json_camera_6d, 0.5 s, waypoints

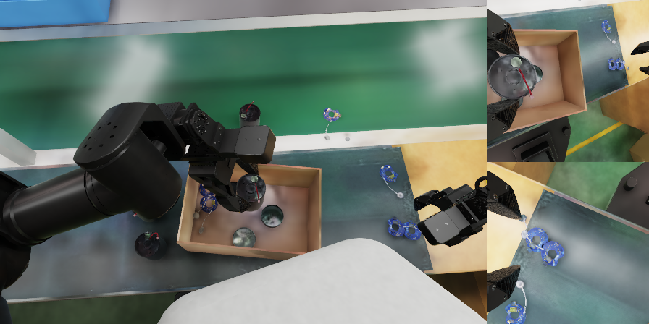R 438 145 775, 0 37 93, -46 -82 33, 65. L 16 56 654, 47 44 77, -24 90 -36, 58. Camera 861, 0 -38 -93
{"right": {"position": [0.438, 0.145, 0.775], "rotation": [-0.886, 0.433, -0.166, -0.463, -0.824, 0.326], "gripper": 0.065}, "left": {"position": [0.016, 0.056, 0.654], "rotation": [0.850, 0.012, -0.527, -0.239, 0.900, -0.364], "gripper": 0.058}}

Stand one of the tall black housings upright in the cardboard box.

{"right": {"position": [0.442, 0.152, 0.786], "rotation": [-0.901, 0.403, -0.159, -0.433, -0.836, 0.338], "gripper": 0.064}, "left": {"position": [0.016, 0.056, 0.654], "rotation": [0.850, 0.012, -0.526, -0.238, 0.900, -0.364], "gripper": 0.051}}
